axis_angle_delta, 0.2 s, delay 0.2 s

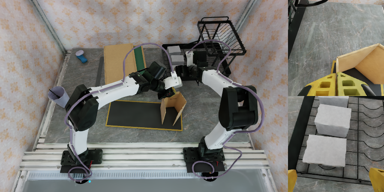R 455 -258 130, 69 11 -72, 17 -99 0, 94. L 276 -162 169, 6 -78 -62, -100 -8 1, 2. Camera -131 -2 854, 49 -1 -87, -2 -100 0

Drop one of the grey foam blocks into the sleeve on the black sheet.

right position: 0.2 0.2 -0.1; rotation: -0.07 0.29 -0.95 0.6; gripper: 9.5
left position: -0.1 0.0 0.0; rotation: -0.42 0.41 -0.81 0.3; gripper: 2.4
